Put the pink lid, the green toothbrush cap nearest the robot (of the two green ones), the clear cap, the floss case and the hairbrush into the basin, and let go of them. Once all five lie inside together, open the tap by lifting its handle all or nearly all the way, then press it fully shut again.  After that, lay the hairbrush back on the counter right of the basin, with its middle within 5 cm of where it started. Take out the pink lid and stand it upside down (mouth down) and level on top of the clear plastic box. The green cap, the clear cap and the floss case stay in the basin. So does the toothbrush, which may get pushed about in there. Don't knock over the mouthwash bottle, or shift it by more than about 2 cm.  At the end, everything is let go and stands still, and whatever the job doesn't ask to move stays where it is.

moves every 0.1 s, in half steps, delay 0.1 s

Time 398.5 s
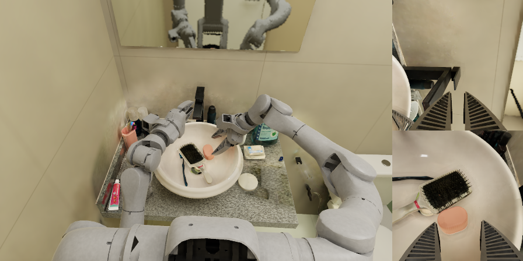C546 R518717433444580519506481598061e602653338 L495666444540522589512402519022e441693297

R516450431498530534485
R514470425496538532500
R510490423493542526500
R510502429493544520500 Le480496507
R506504434493544516500 Le478496509
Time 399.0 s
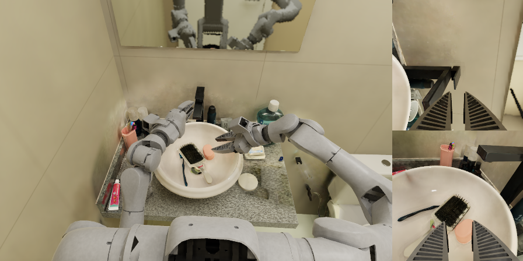C546 R518702421433562541543487589044e618658317 L496666444541522589511402519022e440693297

R504506434493542514500 L496500500
R503508440493536512500
R501508446495530512500e490542436
R498508462496520508500e488536457
R490516466494510506500 Le482496509
